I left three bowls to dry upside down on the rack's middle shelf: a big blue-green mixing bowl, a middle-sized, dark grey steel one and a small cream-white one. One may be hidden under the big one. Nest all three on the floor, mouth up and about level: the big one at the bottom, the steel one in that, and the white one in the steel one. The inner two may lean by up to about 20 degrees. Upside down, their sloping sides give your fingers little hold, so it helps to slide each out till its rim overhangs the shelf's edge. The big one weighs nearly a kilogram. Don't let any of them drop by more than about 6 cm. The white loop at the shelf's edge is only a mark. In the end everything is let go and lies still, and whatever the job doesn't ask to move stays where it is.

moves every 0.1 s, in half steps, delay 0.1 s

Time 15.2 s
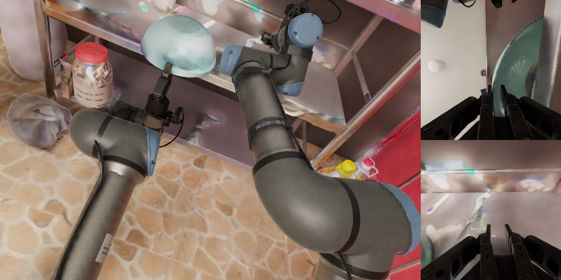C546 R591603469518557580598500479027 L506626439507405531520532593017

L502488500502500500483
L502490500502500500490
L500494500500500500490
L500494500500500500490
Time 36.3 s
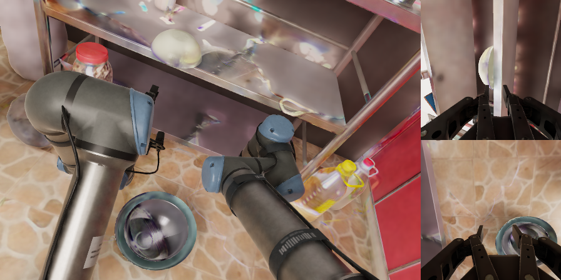C546 R576675366502600509478509403060 L500644427519457588509590542027

R631440471509500496512 L524492546580500482500
R617448475509498496518 L518498542570500484500
R604452480508498499509 L513502536563502487500
R571464485506500499511 L506504525543502490500
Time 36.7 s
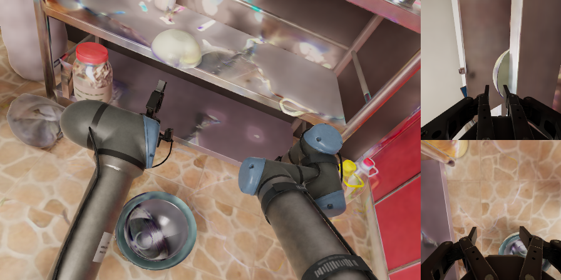C546 R598665361504599515479515403081 L504642436512419557517558580027

R549472491 L505506517532500494500
R522486496 L503506508513500496500
R510494500 L503506504
L502506500
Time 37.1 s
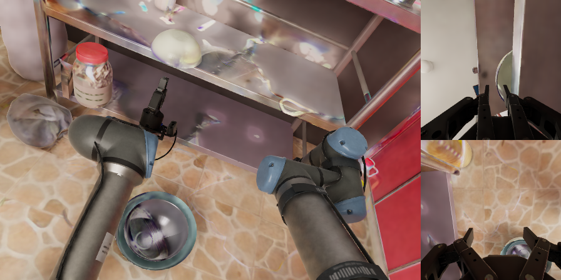C546 R607661359504599517479517404088 L505642439509409541519541589027

L500504500
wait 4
L500498502
L499494506
L499484514
L499474518
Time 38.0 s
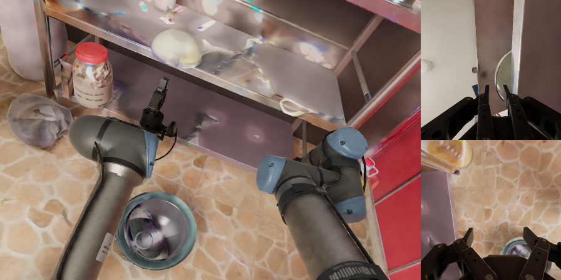C546 R607661360504599517479517404088 L505642439509409541520542589027

L500460524
L501448526
L501440528
L503442526
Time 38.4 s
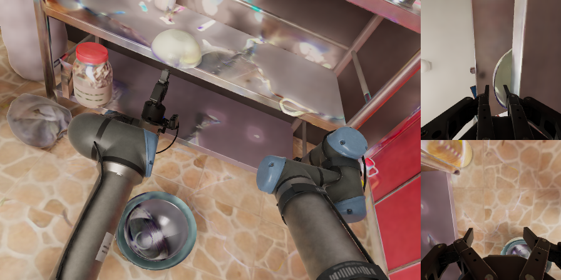C546 R607661360504599517479517404088 L505636444509409542520542588027

L503448520500500500490
L503456516500500500490
L501470508500500500479
L501482506502500500488
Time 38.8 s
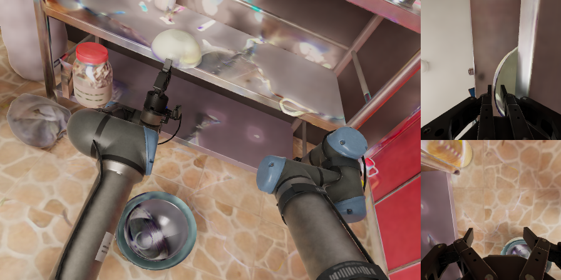C546 R607661360504599517479517404088 L505628447509410542520543588017

L500488502502500500483
L502492500502500502491
L500498500500500500491
L500496500500500500491
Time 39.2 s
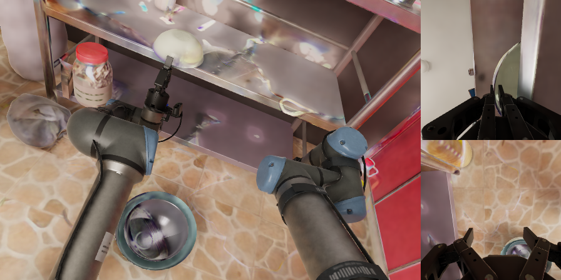C546 R607661360504599517479517404088 L506627448509409541520542588009

L498496500
L502496500
L502496498
L502496498
hold
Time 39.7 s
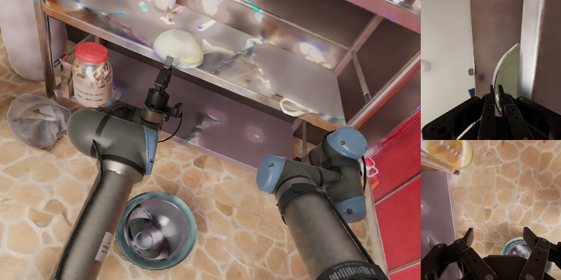C546 R607661360504599517479517404088 L506627448509409541520542588009

hold
hold
L497490496
L497482494
L495464481
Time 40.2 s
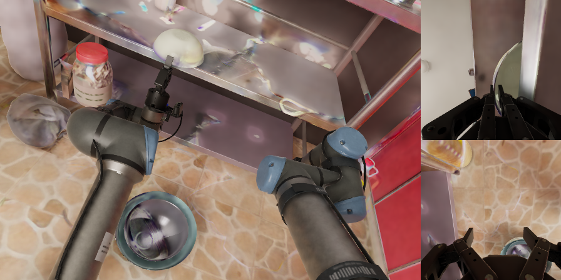C546 R607661360504599517479517404088 L506625447509409541520542588009

L493454471
L486446442496500501491
L482446422494500501491
L475454395489500504491
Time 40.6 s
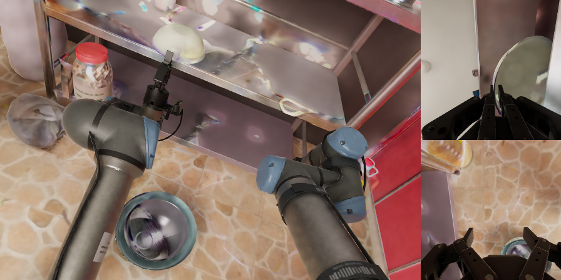C546 R607661360504599517479517404088 L504617440509410543520543588009

L474462385485500505491
L475478391469500508491
L479486404457500510491
L492506430439500513491
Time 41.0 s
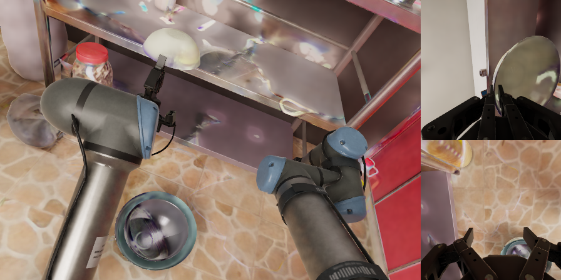C546 R607661360504599517479517404088 L500611420512417555518556581009

L502518445431500514491
L522534464424500516491
L535544467424500518491
L546556474424500518491
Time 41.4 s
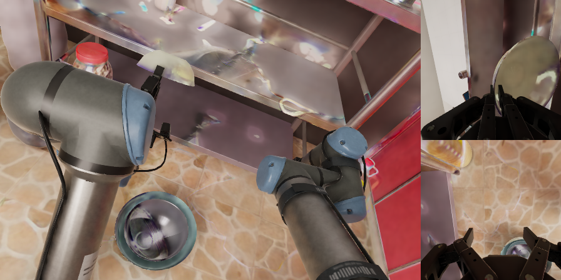C546 R607661360504599517479517404088 L501615411518450585511587549009

L550562475424500518491
L551572477424500518491
L547578478424500518491
L541590481424500518491
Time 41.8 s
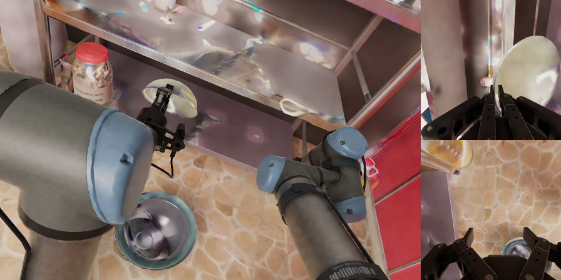C546 R607661360504599517479517404088 L510627406521499598500600501009

L539594481424500516491
L537600481424500516491
L539598481424500516491
L536602475424500518492
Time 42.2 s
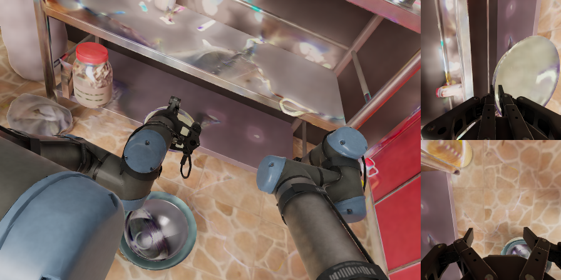C546 R607661360504599517479517404088 L517645403519548586490588454009

L535600469426500517492
L532602450426500517492
L529602436427500515492
L525608414428500517492
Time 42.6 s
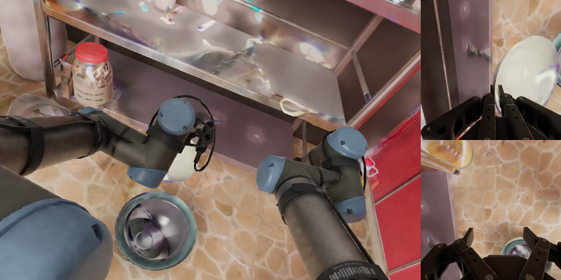C546 R607661360504599517479517404088 L524663396512584554482555418009

L524608404430500516492
L520608397430500516492
L517608402429498515492
L511610415429498515492
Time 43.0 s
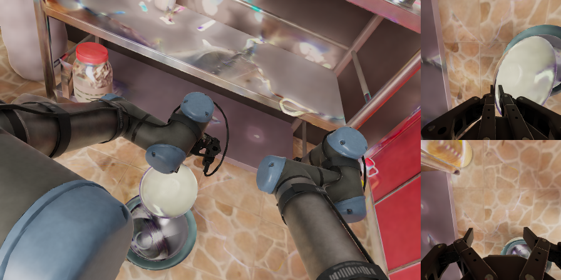C546 R607661360504599517479517404088 L528682378502599512478512403009

L507610428432500516492
L499600447442500514492
L495590460449500511492
L496566476463500507492
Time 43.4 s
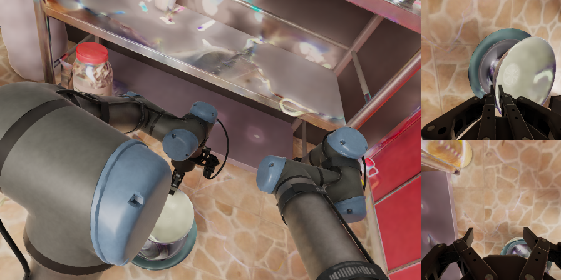C546 R607661360504599517479517404088 L529701366493596471479471407009

L497548484472500505492
L497522492489500504492
L497512494
L498504498
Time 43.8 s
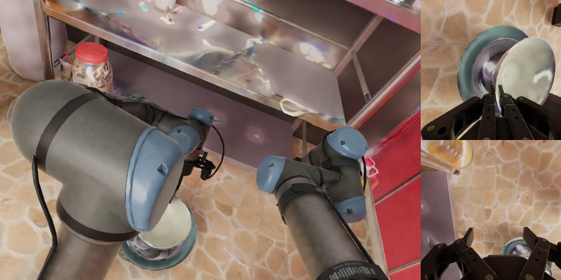C546 R607661360504599517479517404088 L528708363490590458480457412009

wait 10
L498508500
L498516500500500498492
L494532501499500496492
L492544499497500494492
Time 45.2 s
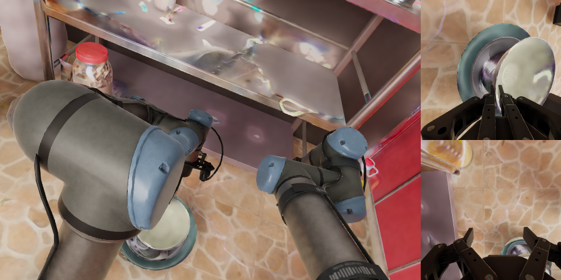C546 R607661360504599517479517404088 L528710363491590457481456412009

L490554500497500494492
L492556499497500494492
L496552501
L498548500
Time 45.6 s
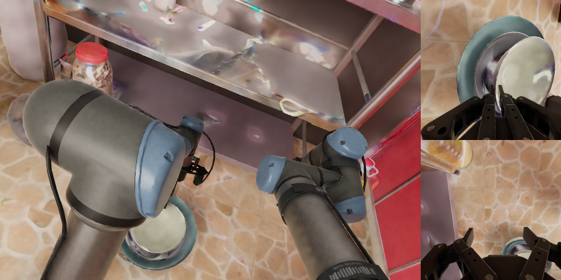C546 R607661360504599517479517404088 L526719363494590456479456413009

L500540500
L498534500
L500522500
L500516500
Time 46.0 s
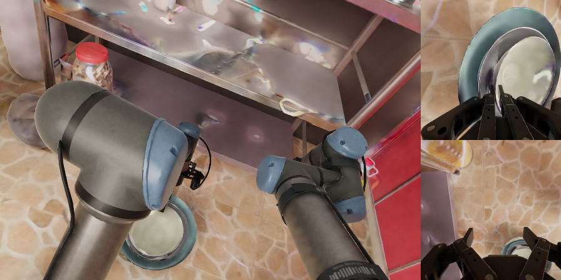C546 R607661360504599517479517404088 L526726363494589456479456413009

L500508500
L500504500
hold
hold
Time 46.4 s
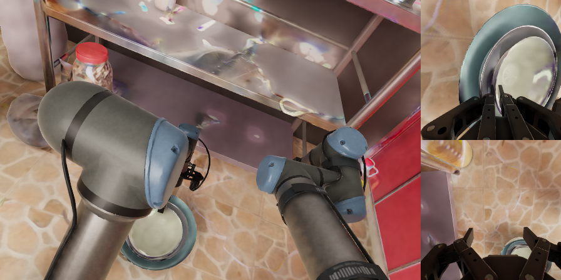C546 R607661360504599517479517404088 L526728363494589456479456413009

L500500500502500498492
hold
L500500500508500499514
L502496502516500497500
L500496500530500497512
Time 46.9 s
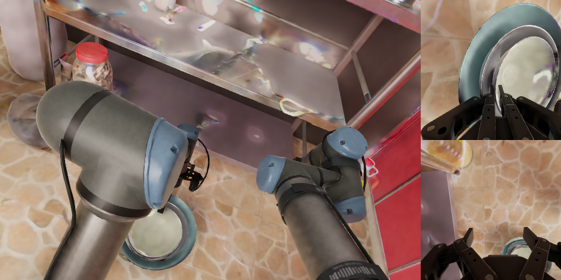C546 R607661360504599517479517404088 L526728363495591458479458412013

L500496502538498495500
L500496502546498496504
L503494504548498494505
L500488502542500495509
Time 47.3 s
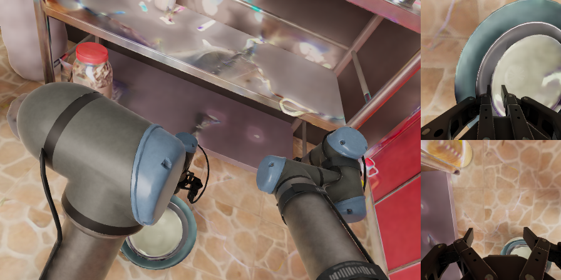C546 R607661360504599517479517404088 L526728364497598481479481404023

L500484502532500496500
L500474502518500499500
L502464502510500498500
L497442505
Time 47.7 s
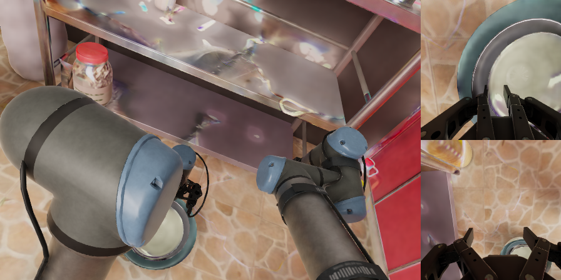C546 R607661360504599517479517404088 L526725364499600499478499402029

L492426503
L483402507502500500513
L479388510502500500513
L472372513502500500534
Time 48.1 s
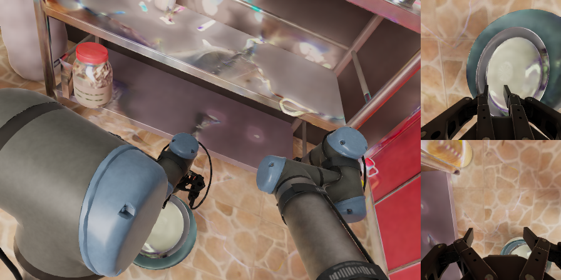C546 R607661360504599517479517404088 L524711364500600500478500402035

L470366513500500500523
L470374513500500500538
L473388511500500500525
L481422507502500500523
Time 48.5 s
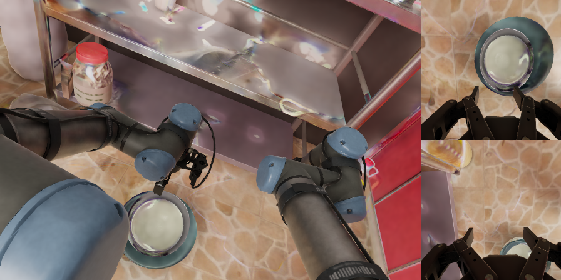C546 R607661360504599517479517404088 L519688366499600500478499402069

L487444504502500500513
L494476503500500500506
L496486503
hold
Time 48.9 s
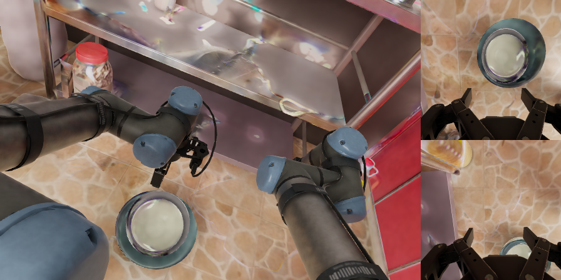C546 R607661360504599517479517404088 L517678367499600500478500402087

hold
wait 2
L503510504502496500495
L505518505502494500495
L510540510502488500480
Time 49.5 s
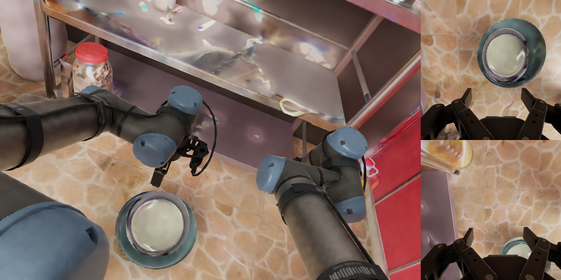C546 R607661360504599517479517404088 L517679368500600500480500402085

L515556514502484500485
L520576519502476500465
L520586523502472500479
L520588521502474500466
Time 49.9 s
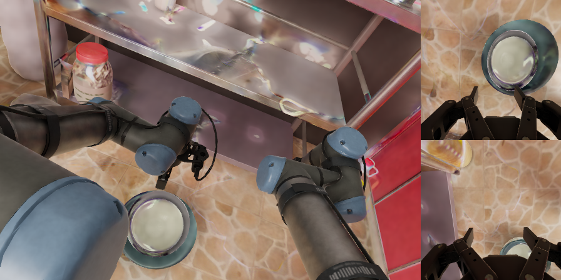C546 R607661360504599517479517404088 L519689371500600502491502400059

L518586519502478500481
L512578512502484500480
L508576509500488500493
L503568504500494502494
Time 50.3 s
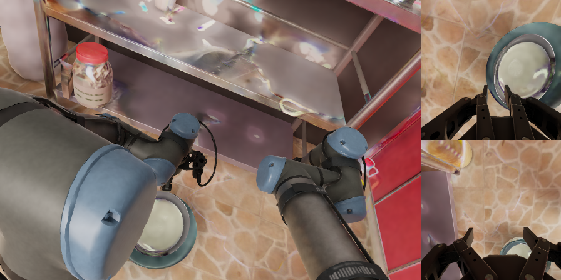C546 R607661360504599517479517404088 L522704374500600503504503400030

L500564502
L500550500500500500491
L500542500500500500491
L500526500500500500479
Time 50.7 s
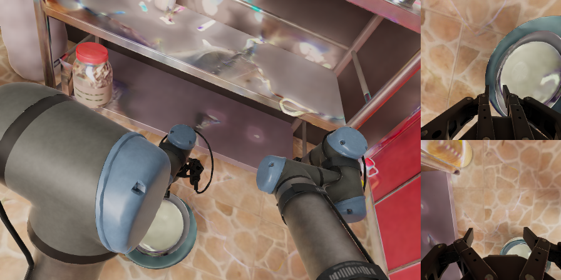C546 R607661360504599517479517404088 L523714375500600504506504400022

L500518498500500500487
L500508498500500500483
L500506500500500500493
L500506500498500500493
